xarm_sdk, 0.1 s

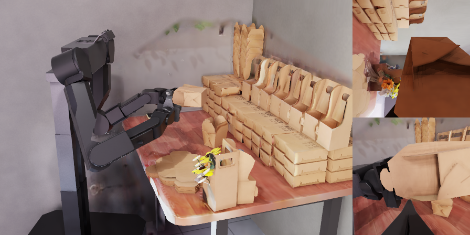R 379 31 249, 25 97 0, 96 -25 -10, 0. L 431 75 255, 87 -50 0, 0 0 100, 2. Camera 563 -1705 835, -10 93 -34, 99 10 0
right.set_servo_cartesian([379.5, 31.2, 249.2, -90.1, -84.4, -14.5])
right.set_gripper_position(0)
left.set_servo_cartesian([431.1, 74.8, 255.3, 89.8, -0.1, 60.0])
left.set_gripper_position(14)

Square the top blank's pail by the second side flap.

right.set_servo_cartesian([380.0, 31.7, 248.5, -93.9, -84.3, -11.0])
left.set_servo_cartesian([431.2, 74.9, 255.3, 89.8, -0.1, 60.0])
left.set_gripper_position(0)
